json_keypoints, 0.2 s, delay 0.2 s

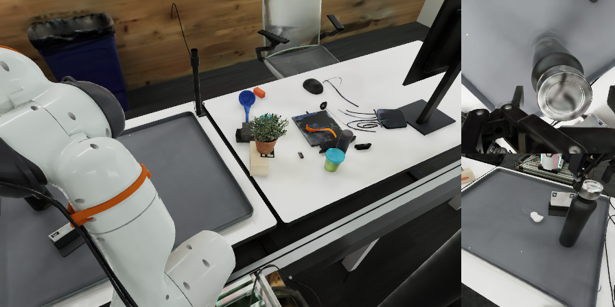R 612 329 268, -1 -1 -100, -78 63 0, 88. Camera -203 -9 892, 61 -30 -73, -44 -90 0
{"arm": {"points": [613.4, 330.6, 388.3, 653.8, 295.3, 268.1, 570.0, 363.5, 268.5]}}

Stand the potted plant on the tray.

{"arm": {"points": [598.6, 232.9, 393.4, 634.6, 179.1, 278.8, 545.3, 239.6, 273.2]}}
